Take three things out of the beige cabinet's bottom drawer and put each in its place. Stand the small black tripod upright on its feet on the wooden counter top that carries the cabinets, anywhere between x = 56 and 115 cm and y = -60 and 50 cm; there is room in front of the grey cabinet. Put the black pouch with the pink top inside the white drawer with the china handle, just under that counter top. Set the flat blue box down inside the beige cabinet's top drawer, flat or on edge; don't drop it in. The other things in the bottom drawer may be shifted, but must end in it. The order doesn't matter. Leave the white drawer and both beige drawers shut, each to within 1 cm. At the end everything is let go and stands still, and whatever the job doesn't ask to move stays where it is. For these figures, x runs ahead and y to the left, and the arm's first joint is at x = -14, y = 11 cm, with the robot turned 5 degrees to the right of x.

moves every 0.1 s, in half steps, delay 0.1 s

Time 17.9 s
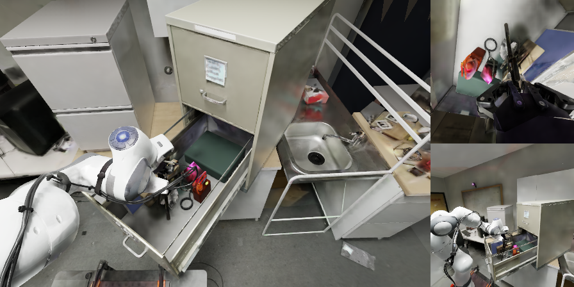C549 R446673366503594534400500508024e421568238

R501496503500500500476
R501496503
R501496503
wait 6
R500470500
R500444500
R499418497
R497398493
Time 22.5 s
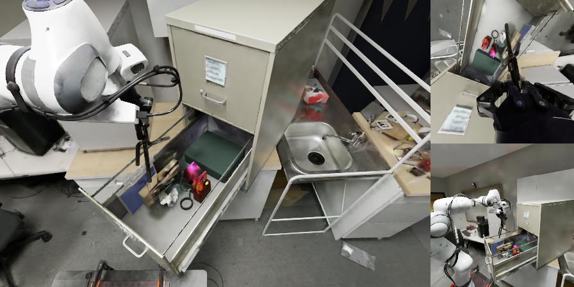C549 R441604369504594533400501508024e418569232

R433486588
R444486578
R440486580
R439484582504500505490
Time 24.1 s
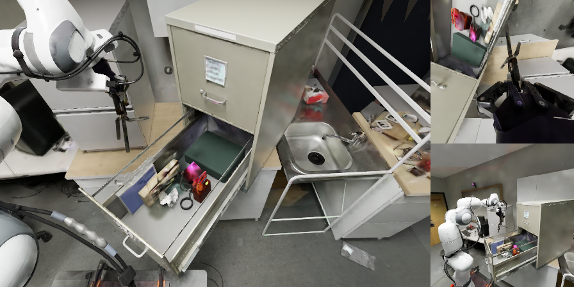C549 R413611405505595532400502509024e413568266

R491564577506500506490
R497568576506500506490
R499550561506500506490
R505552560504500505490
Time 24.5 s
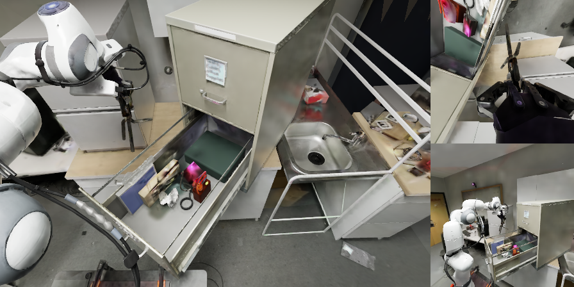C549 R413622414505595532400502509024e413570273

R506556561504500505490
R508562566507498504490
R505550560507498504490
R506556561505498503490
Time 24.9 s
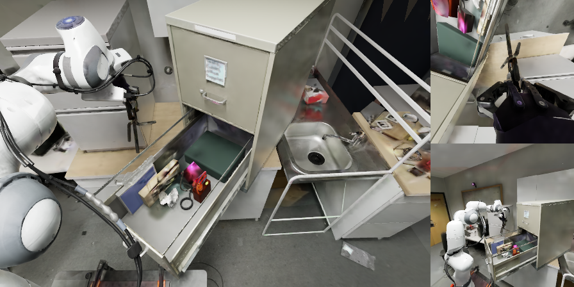C549 R414631420505595532400502510024e413572279

R505560563505496503490
R508564569505496503490
R506552561505496503490
R508554562505496503490
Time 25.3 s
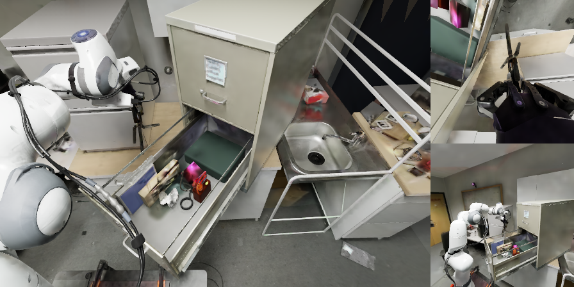C549 R415641426505595532401502510024e412575286

R509558565505496503490
R510564570505496503490
R508552562505496503490
R509556565506496502490
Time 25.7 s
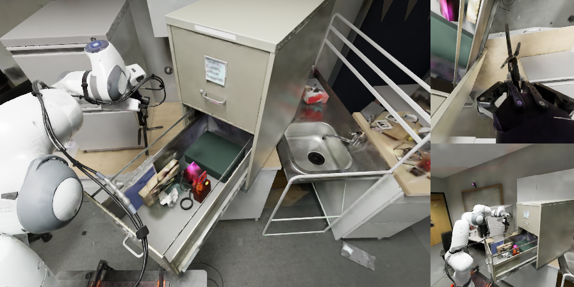C549 R417651433505595531401501511024e412579293

R508558566506494502490
R509564572506494502490
R507552564506496502490
R508556566506496502490
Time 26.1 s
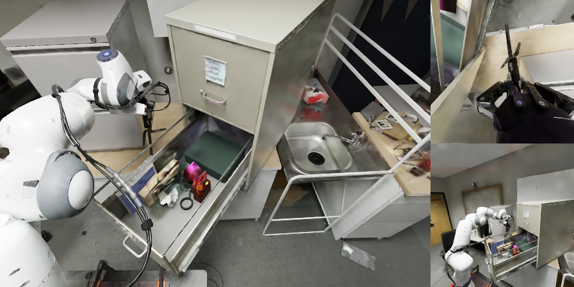C549 R418661439504595531401501510024e413584300

R507560568506496502490
R509566572506496502490
R507552564506494502490
R508556566506494502490
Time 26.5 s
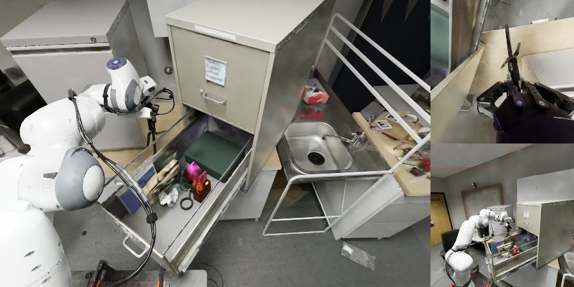C549 R420671445504595531401501511024e413591307

R507560568506494502490
R506566573506496502490
R503554563508496503490
R500560564508496503490
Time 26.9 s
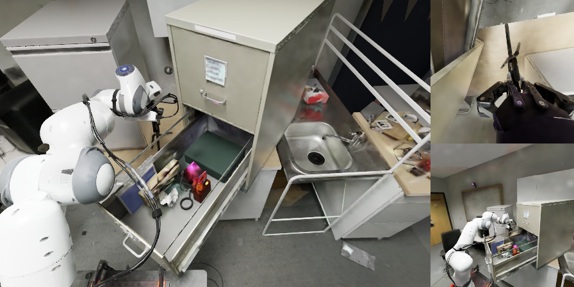C549 R422681451504595531401501511024e414598314

R498564563508494503490
R497572564506494502490
R495554556506494502490
R492554554506494502490
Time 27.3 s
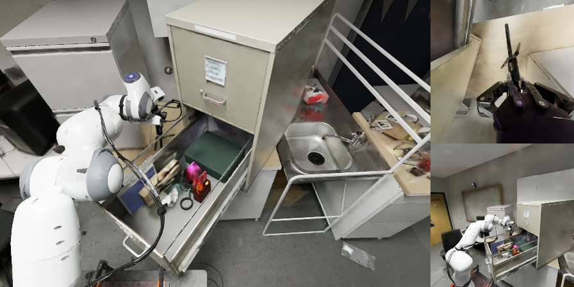C549 R423692457504595531401501511024e414607320

R491548548508494503490
R488544545508494503490
R489536540508494503490
R489530536506494502490
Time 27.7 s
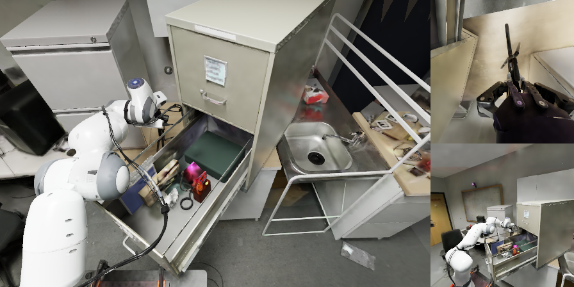C549 R423700461504595531401501511024e414615324

R489524533506494502490
R488520530506494502490
R489516529506494502490
R489510524506494502490
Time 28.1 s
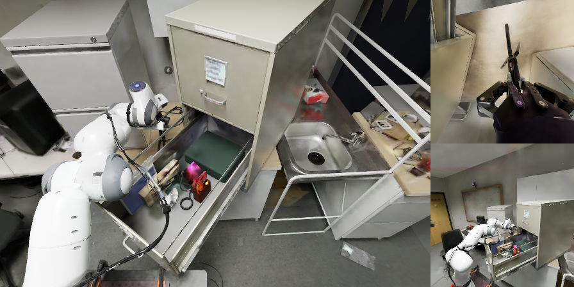C549 R423705463504595531401501511024e415620326

R489510521506494502490
R488510519506494502490
R489512517506494502490
R489510517506494502490
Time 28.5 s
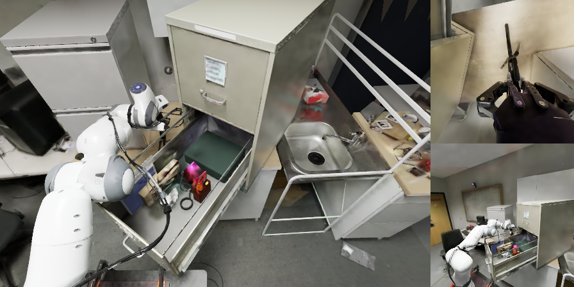C549 R423707464504595532401501511024e415622327

R489508514505494503490
R489508514505494503490
R489508514505494503490
R489508514503494502490
R487508513504494500490
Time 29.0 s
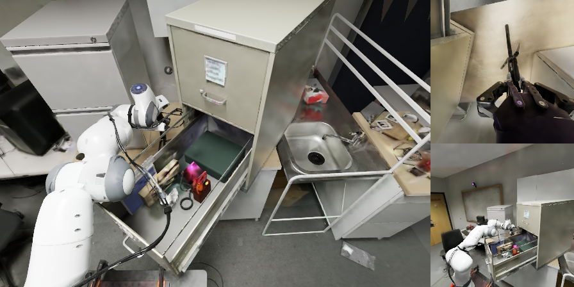C549 R423707464504595532401501511024e415622327

R488506511
R490506508
R493506503
R494506501
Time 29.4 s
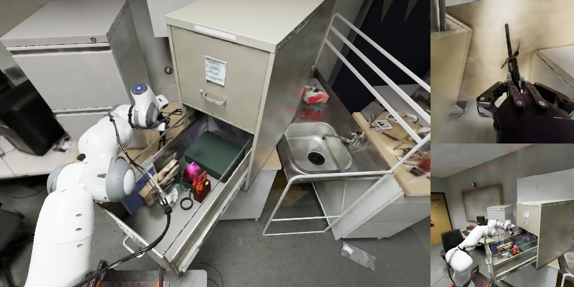C549 R423707466503594534400500508024e415624327

R497506498
R498506496
R500506496
R500506496
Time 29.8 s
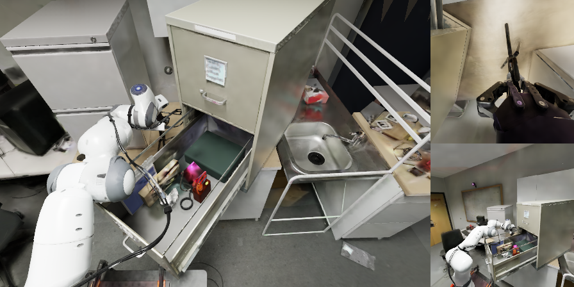C549 R422707466503594535400500508024e414624327

R500506496
R502506497
R502506497
R502506497
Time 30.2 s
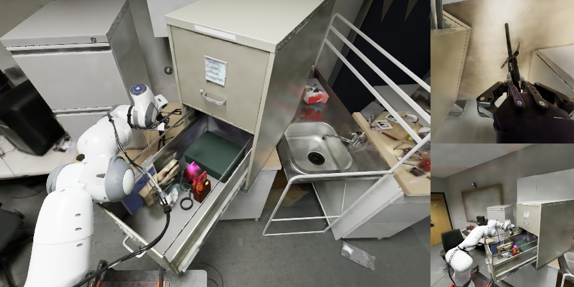C549 R422707466503594535400500508024e414624327

R502506497499502502529
R502506497499502502529
R502506497499502502529
R504500498500500500521
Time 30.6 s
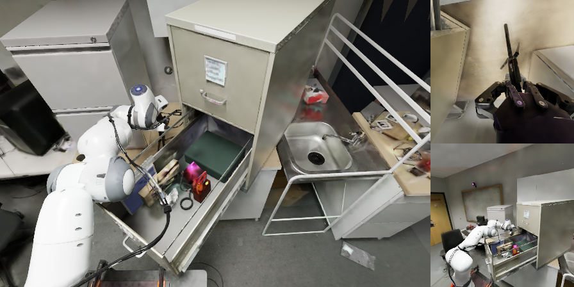C549 R421709466502594534400500508037e414624327

R504488500501500498512
R504482500
R504484500
R506486499
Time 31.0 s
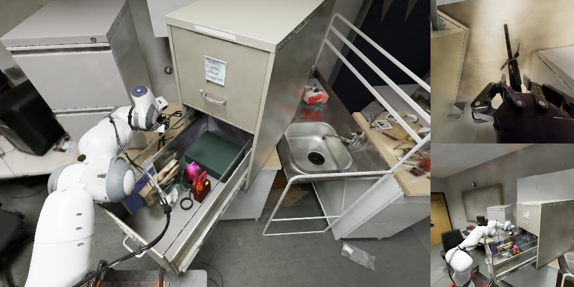C549 R421710466502594534400499508054e414625328

R505490496
R505494496
R503498495
R502502494
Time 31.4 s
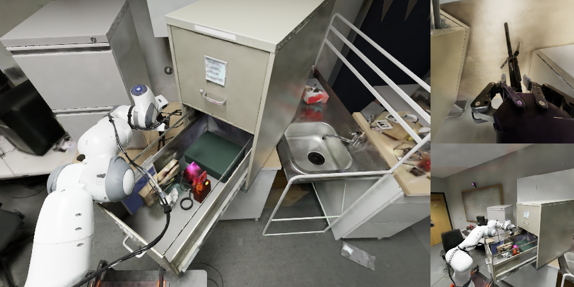C549 R422708467502594535400500508054e414624327

R502504494
R501482484
R499462478
R498432466
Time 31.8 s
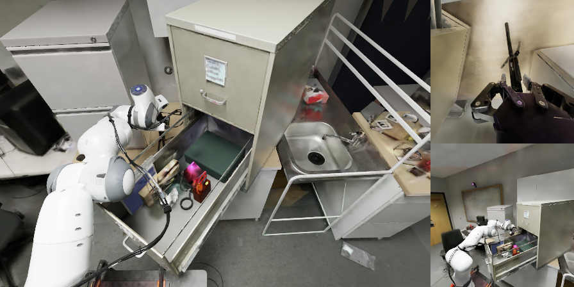C549 R422707467503594535400500508054e414623327

R496408457
R493394448
R491390440
R490424449
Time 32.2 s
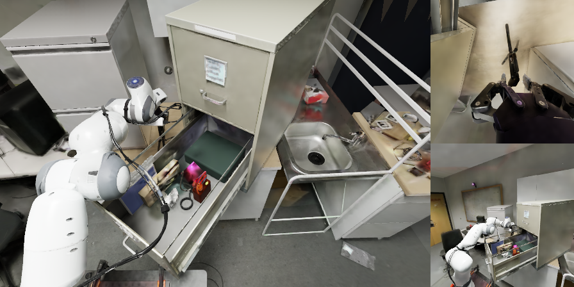C549 R423694464503593536400500508054e414614324

R491460459494500501500
R491494469
R492512479
R492514486
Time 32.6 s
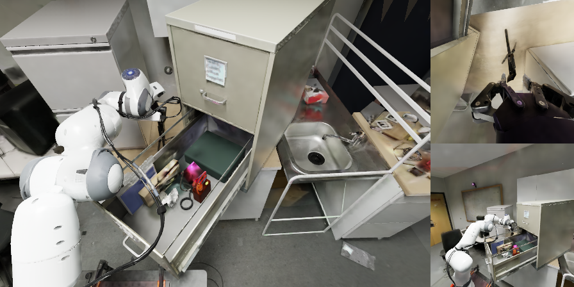C549 R422685460503594535400500508054e414606319

R493508493
R492500497
R496496500
R497494501
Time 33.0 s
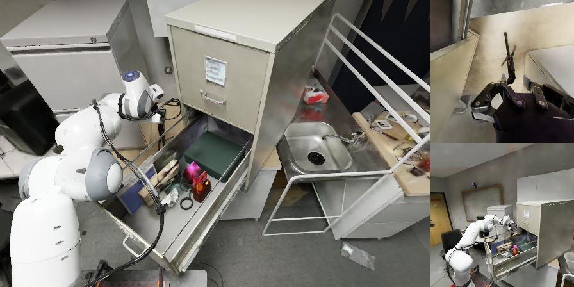C549 R421687458502594534400500508054e414606319

R502496501
hold
hold
hold
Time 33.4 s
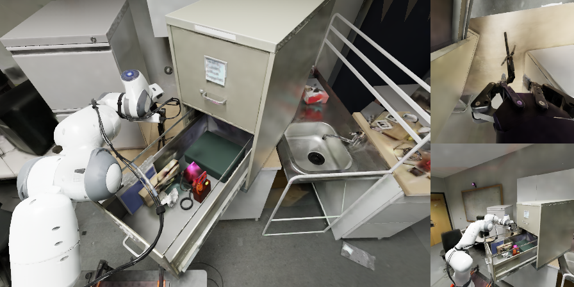C549 R421686458503594534400500508054e414605319

hold
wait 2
R480504480495494492500
R460508458491486487500
R458508457490486486500
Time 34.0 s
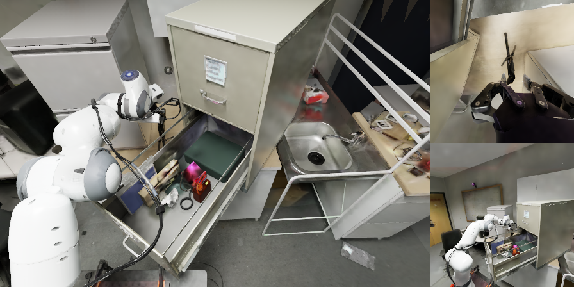C549 R421687457504594533400501507054e413605318

R451506443488482485500
R451506431486480481500
R450508421484476480500
R446508414481474478500
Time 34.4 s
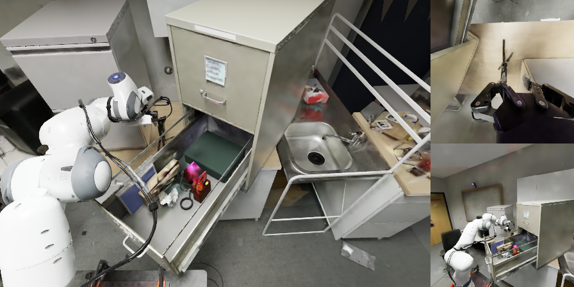C549 R412689451508595529400509498054e409601316

R443508410481474478500
R445506411479474477500
R445506411479472477500
R445506411479472477500
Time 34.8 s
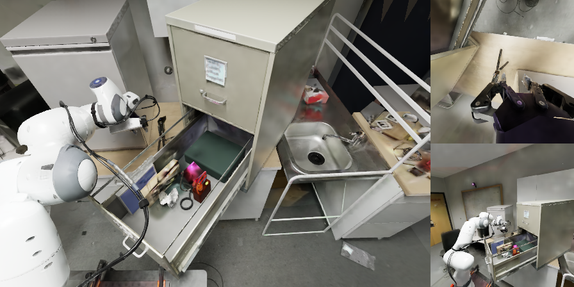C549 R402691440515596523403519485054e404596311

R449506413479472477500
R449506413480472476500
R449504416480472476500
R448504417482472477500
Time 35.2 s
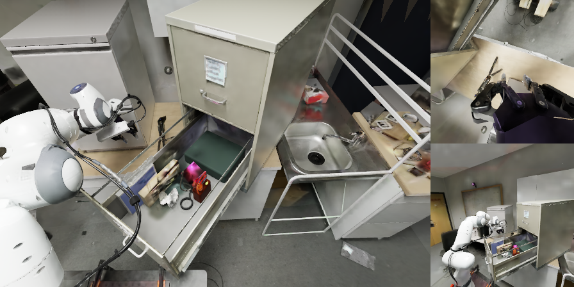C549 R393693428523596517409527470054e399592307

R449506420482472477500
R448510422480472476500
R452510430482474477500
R452520437483472475483
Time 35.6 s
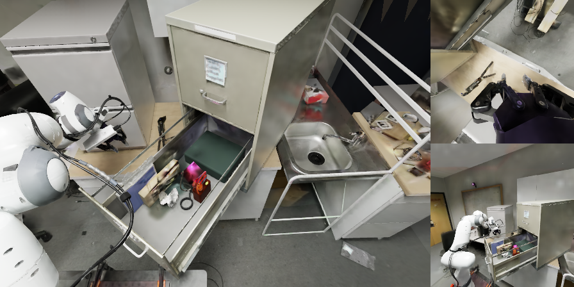C549 R384696417532594513417534456054e394589303

R452530441484470476483
R460530451486474477486
R462544462496472476495
R463556472505470477500
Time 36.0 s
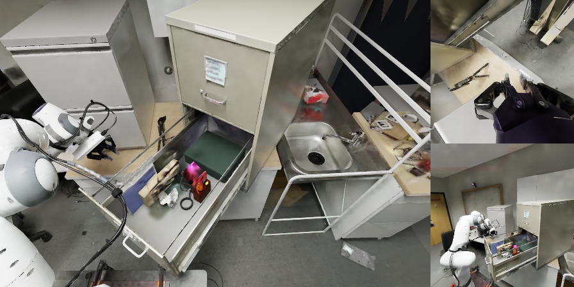C549 R376700408541591512428540443036e390589300

R467558481510474480500
R466574490515474481500
R469582500516474482500
R472584506516474482500
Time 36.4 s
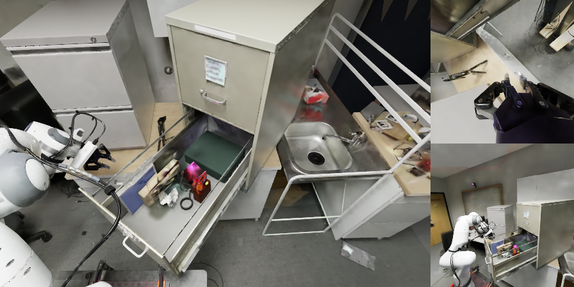C549 R371709403548585522441549436036e385590299

R470592510516474482500
R469594511517474480500
R467592515517474480500
R464594515519474481500
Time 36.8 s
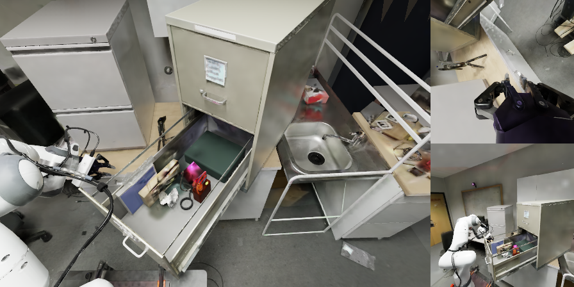C549 R368722401552578534456559433036e379594300

R463594517519474481500
R465592518519474481500
R465594518519474481500
R461596520520472480500
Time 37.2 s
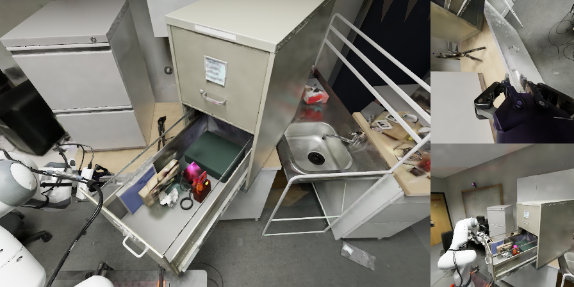C549 R364735399554570547471568433036e370602302

R458594525519472481500
R456596529522472481500
R452598531522470481500
R454592532521472482500
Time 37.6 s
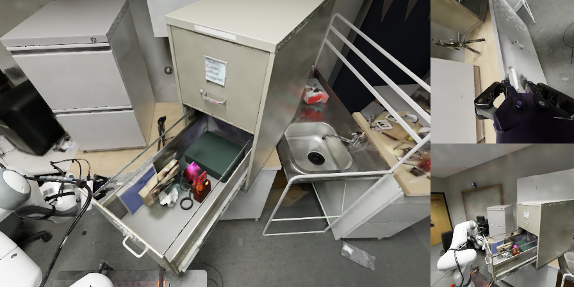C549 R361748397554560559487575435036e361613301

R464588541520476484500
R473582549519478486500
R491572567516484489500
R502562575511490493500
